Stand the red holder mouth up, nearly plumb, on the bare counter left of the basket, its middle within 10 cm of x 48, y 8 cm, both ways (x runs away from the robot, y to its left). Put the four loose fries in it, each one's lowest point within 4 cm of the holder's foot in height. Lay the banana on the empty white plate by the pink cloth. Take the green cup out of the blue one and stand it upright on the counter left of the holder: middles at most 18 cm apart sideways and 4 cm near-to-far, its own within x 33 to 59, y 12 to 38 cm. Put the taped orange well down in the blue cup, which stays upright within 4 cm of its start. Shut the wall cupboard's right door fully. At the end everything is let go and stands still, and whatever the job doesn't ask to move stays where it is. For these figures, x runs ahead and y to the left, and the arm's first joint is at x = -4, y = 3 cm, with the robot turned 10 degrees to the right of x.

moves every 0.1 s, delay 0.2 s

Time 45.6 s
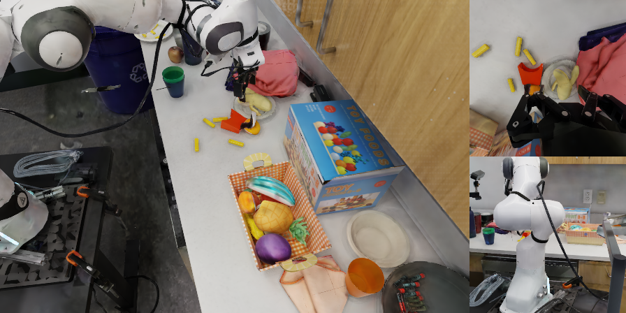C552 R508682458509599506542491590086e409579389

R471495466492506496500
R476494470493505496500
R480494474494505496500
R482495476495505497500
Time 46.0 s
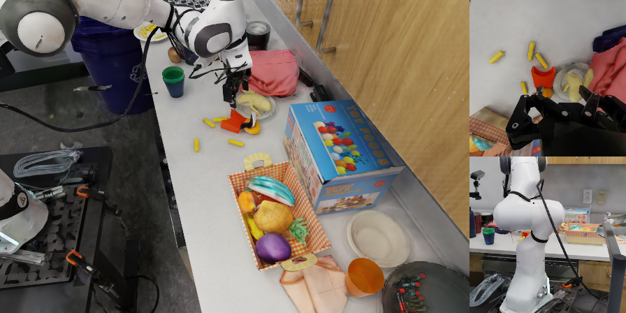C552 R502684452511599499545496589088e405573389

R484495478496505497500
R485496478496504497500
R486495479496504496500
R486495479496504496500
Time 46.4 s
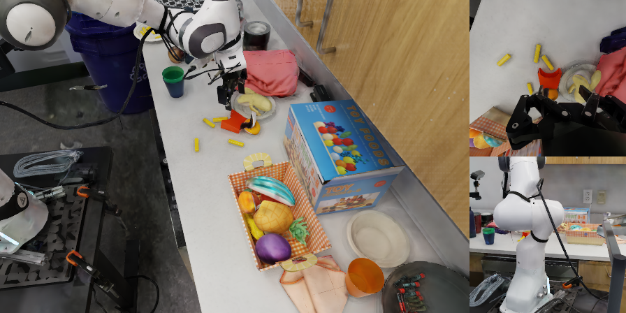C552 R499684449512599495548498588088e402570388

R487494482497503497500
R489494484497503497500
R491493486498503497500
R493493486498503497500
